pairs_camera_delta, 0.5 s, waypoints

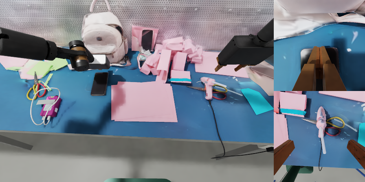R 362 -90 521, 0 39 92, 100 -1 0, 72. L -209 -128 737, 1 11 99, 100 1 -1, 0. Base. Head 0 57. Camera 586, 0 -57 -82

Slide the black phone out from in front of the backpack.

R: position x=-1 y=+0 z=+0 rotation rx=+0.1 ry=-0.3 rz=+0.0 grip=-32 | L: position x=+3 y=-1 z=+19 rotation rx=+0.9 ry=-0.7 rz=-1.6 grip=+40 | base forward=+0 left=+0 turn_left=+0.0 | head pan=+0.0 tilt=-0.1
